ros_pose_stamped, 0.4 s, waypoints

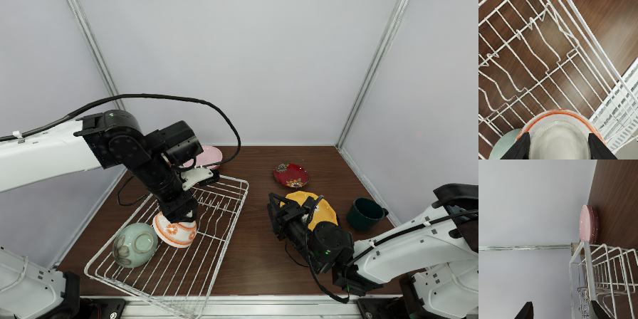R 228 -90 163, 88 47 0, -1 0 -100, 44. L 170 133 206, 10 -22 -97, -83 -56 4, 48. Camera -87 6 582, 77 0 -63, 0 -100 0
right_pose: {position: {x: 0.2284, y: -0.0903, z: 0.1626}, orientation: {x: -0.606, y: 0.367, z: -0.361, w: 0.606}}
right_gripper: {position: 0.0439}
left_pose: {position: {x: 0.1703, y: 0.1334, z: 0.2058}, orientation: {x: 0.879, y: -0.462, z: 0.097, w: 0.072}}
left_gripper: {position: 0.0483}

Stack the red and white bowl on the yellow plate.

right_pose: {position: {x: 0.2284, y: -0.0903, z: 0.1624}, orientation: {x: -0.606, y: 0.367, z: -0.362, w: 0.606}}
right_gripper: {position: 0.0437}
left_pose: {position: {x: 0.2140, y: 0.0935, z: 0.2283}, orientation: {x: 0.941, y: -0.257, z: 0.028, w: 0.218}}
left_gripper: {position: 0.0065}
